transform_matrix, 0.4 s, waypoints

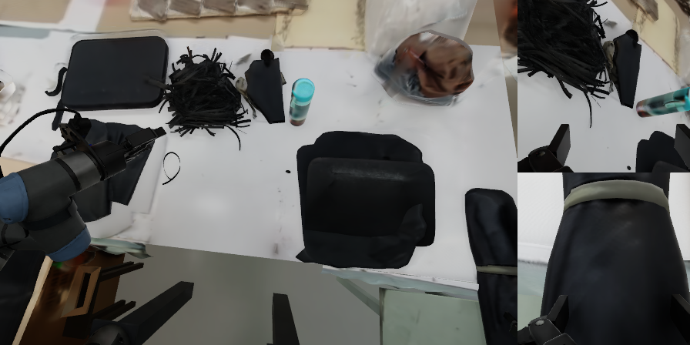R 285 -989 56, 54 5 -84, 10 -99 0, 87. L 660 123 316, 66 -38 -64, 23 -72 66, 88. Camera 467 -195 870, 22 7 -97, 11 -99 -4
right matrix: 0.838 0.103 0.536 0.285 0.089 -0.995 0.053 -0.989 0.539 0.003 -0.842 0.056; gripper: 0.087
left matrix: 0.712 0.230 0.664 0.660 0.586 -0.715 -0.380 0.123 0.387 0.660 -0.644 0.316; gripper: 0.088

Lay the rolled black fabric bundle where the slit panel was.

right matrix: 0.839 0.102 0.534 0.277 0.088 -0.995 0.053 -0.989 0.537 0.003 -0.844 0.054
left matrix: 0.718 0.230 0.657 0.660 0.584 -0.713 -0.388 0.123 0.379 0.662 -0.646 0.316
